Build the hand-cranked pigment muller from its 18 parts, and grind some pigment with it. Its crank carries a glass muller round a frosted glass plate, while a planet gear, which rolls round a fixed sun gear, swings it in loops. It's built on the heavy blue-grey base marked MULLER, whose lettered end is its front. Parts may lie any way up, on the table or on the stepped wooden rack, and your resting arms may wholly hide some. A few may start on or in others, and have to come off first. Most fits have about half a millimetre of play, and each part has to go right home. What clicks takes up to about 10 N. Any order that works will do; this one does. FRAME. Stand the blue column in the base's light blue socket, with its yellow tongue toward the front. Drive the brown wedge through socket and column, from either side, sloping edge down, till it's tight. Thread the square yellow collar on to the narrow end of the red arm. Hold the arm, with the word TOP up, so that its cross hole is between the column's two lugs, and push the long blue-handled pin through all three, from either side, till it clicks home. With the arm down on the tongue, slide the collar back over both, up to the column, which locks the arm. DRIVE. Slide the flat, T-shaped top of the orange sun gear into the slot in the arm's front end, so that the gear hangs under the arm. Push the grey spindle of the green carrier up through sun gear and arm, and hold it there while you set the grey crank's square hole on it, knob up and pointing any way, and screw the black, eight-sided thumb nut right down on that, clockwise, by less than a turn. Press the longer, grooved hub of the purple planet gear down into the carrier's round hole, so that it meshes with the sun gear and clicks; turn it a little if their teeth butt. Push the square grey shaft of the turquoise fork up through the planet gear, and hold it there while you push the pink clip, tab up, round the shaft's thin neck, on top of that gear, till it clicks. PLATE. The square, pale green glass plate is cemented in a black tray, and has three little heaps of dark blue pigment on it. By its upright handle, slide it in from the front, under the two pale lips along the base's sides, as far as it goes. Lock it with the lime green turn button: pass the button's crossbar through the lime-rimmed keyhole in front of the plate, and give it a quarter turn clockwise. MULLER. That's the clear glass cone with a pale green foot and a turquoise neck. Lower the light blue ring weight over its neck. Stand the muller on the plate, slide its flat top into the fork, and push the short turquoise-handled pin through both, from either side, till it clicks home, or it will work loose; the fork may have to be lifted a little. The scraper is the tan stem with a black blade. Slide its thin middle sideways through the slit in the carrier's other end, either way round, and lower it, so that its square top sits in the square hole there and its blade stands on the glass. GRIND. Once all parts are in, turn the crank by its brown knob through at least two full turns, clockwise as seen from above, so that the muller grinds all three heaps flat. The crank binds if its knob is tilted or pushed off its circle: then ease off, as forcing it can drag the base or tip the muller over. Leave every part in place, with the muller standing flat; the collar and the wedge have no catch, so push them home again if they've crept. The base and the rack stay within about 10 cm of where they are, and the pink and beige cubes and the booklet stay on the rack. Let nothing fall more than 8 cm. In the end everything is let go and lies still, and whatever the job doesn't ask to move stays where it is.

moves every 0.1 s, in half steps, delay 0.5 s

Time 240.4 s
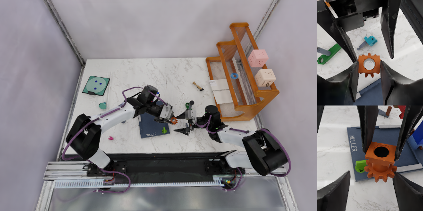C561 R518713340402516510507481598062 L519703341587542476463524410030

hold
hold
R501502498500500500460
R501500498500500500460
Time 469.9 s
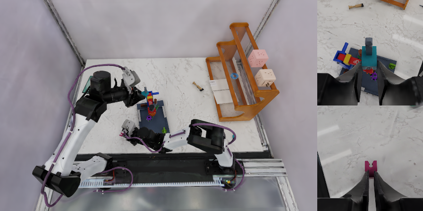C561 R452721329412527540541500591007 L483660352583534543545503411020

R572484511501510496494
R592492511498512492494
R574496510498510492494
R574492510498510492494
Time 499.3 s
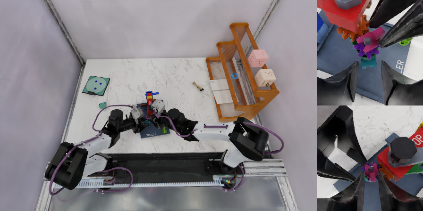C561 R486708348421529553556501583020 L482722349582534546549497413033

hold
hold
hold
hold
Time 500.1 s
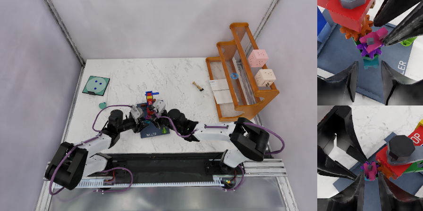C561 R486708348421529554556500583020 L482722349582533547551497414033

R539518476480528486505 L438492515489518529500
R540548481475536480500 L439500531488524538500
R536556491475532480500 L457508519490526532500
R538556495475536480500 L458520515486528534500
R537550496476540481500 L452518513488530535500
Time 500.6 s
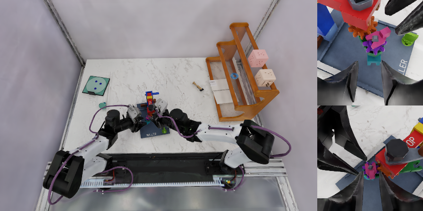C561 R488702346421527555558501582027 L476718350580534550553499415033

R529538496480536484500 L456502521493526531500
R527536497480538484500 L451500529493526534495
R529536501479542485500 L448506525491528538495
R526534501481538485500 L450506523490524535500
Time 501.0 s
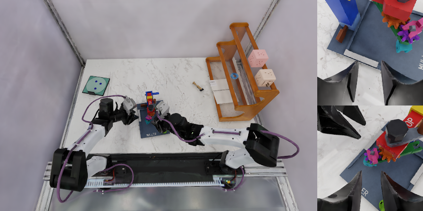C561 R492706342431537562568505573027 L467719357575549545549504413033

R529540496480540484500 L439508531491522538500
R533542494478542482500 L435508528489522541500
R529536496483538483500 L442506523489520536500
R533538494481540482500 L436506529490520539500
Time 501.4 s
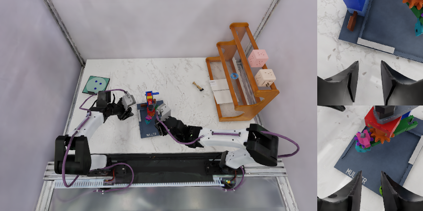C561 R496711340443546568579507561027 L460719364570561537540509409029

R537540492479542481500 L433506526489520541500
R535534495481538482500 L440502524489518536500
R536534493484536481500 L433504529488518538500
R539532493485534480500 L430504527486518541500
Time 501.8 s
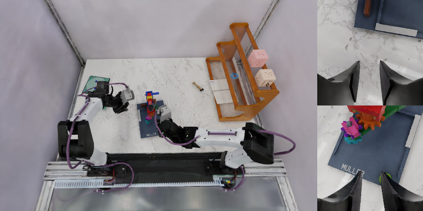C561 R499716338457556571588508547027 L451720373560574530531514406029

R533528494488528482500 L437502524487518537500
R529522496490524483500 L433502526485518539500
R528518498494522484500 L428502523484518540500
R524512500496518485500 L435500520485516536500
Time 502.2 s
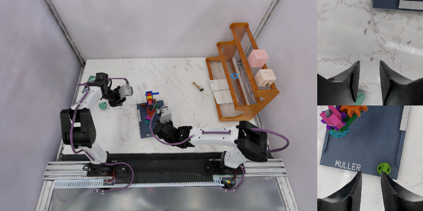C561 R501721337471564571595508532027 L443721380549584525522517404029

R519506501497514486500 L427504520485518539500
R517504504499508487500 L423506517483518542500
R515500506501506488500 L428502516484518537500
R513500506502504490500 L421504516483518539500
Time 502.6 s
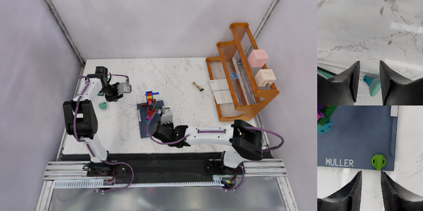C561 R504724336481569570598506521027 L434722389534592521513517402029

R513500506504504488500 L415506514481518541500
R513500506502504490500 L420504510484518537500
R509502504501502491500 L414506508483518539500
R509502501500502493500 L414506504481518538500
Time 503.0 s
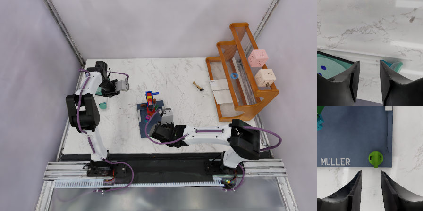C561 R505725335484571569598506517027 L425723396519597517504517401029

R506502502 L415502507482518536500
L437500500486514527500
L446500494486514524500
L453498494485512521500
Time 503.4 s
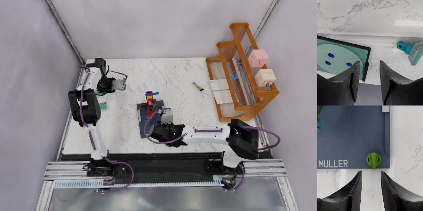C561 R506725336488571570599502516027 L414725402503599514495514401029

L455498498486512520500
L458500498487510518500
L461500493487508515500
L471494492489508512500
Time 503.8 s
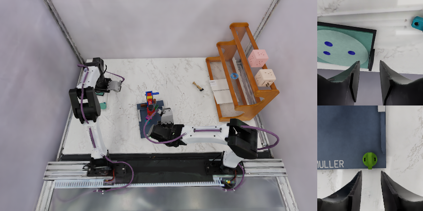C561 R507725336490571570599499515027 L404727404490599511489509401029

L475494495490508510500
L476494496490508510500
L473496496490506510500
L471498499490506510500
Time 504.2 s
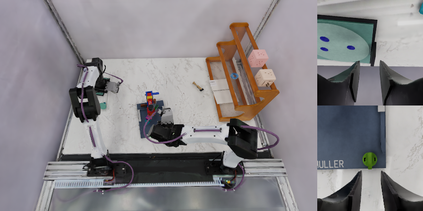C561 R507725336490571570599499515027 L399728406482598509485506401029

L475496497492506509500
L480494494492506509500
L487492491491504506500
L490492490492504504500
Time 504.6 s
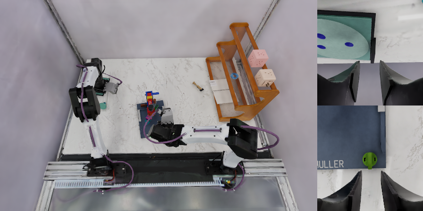C561 R507725336490571570599499515027 L397728406479598508483505402029

L492492490492504504500
L492494490492504504500
L492494490493502503500
L495496489492502502500
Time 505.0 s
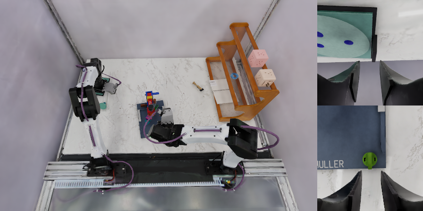C561 R507725336490571570599499515027 L395729407477597508482504402029

L497500491493500500500
L498504492
L502504494
L502502497
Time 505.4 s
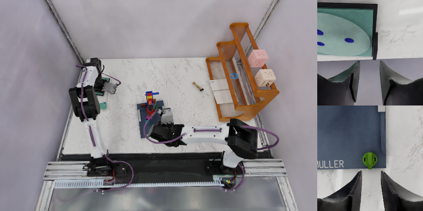C561 R506725336490571570599500515027 L394728408476597508481504402029

hold
hold
hold
R498508506
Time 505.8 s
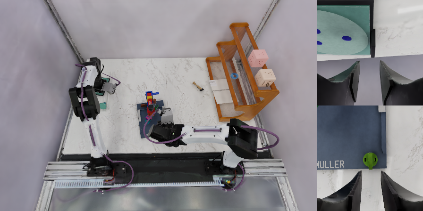C561 R506725336489571570599500515027 L394728406475597505480500402029

R496514512
R495520518
R498524520499498502500
R501522520
R501522516
R505526506498496496500
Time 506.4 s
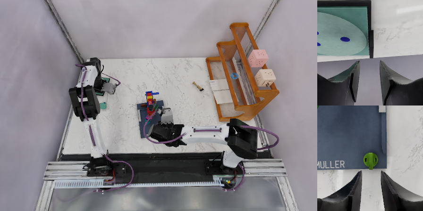C561 R506726336489570570599500515027 L394728406476597505480500402029

R508530503497496493500
R510532502496496492500
R513532506496496492500
R514528505495496494500
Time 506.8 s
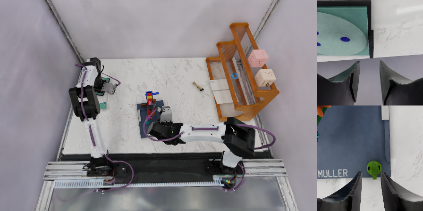C561 R504726340488569571599504513027 L394728406476597505480500402029

R514524500495496494500
R515522493495494494500
R513520492495494494500
R516520491496494492500
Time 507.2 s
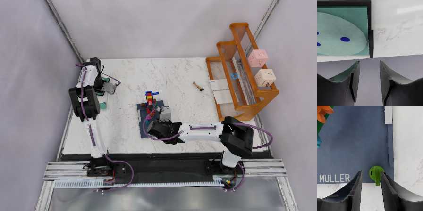C561 R503728342488569572599503514027 L394728406476597505480500402029

R516520491496496492500
R515516493496496495500
R508510496
R503504499
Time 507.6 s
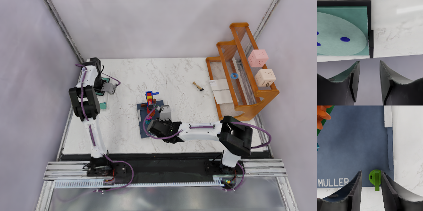C561 R503729343488569571599504514027 L394728406476597505480500402029

hold
R497496501
R497496501
R499496502
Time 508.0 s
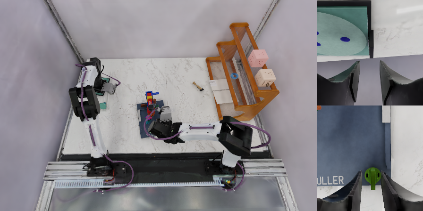C561 R505732341489571570599501516027 L394728406476597505480500402029

R499496502
R499496502
R499496502
hold
